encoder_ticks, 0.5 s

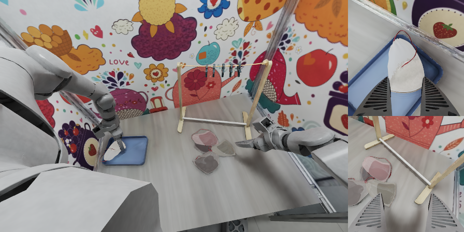R joints -66 -38 -15 -130 0 -62 27, 441 -151 142, 47 31 -83, 70 -70 14, 119. L joints -37 51 159 -66 101 -32 24, 321 573 54, -20 16 -97, 59 80 1, 84. Base. Head 15 54. Camera 52 41 818, 55 24 -80, 22 -97 -14
1299,1615,1878,571,2047,1345,2358,119,1629,2624,3856,1293,3200,1687,2324,84,0,0,2048,2216,2668

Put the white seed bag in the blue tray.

1299,1615,1878,571,2047,1345,2358,119,1713,2607,3794,1365,3213,1695,2337,78,0,0,2048,2216,2667
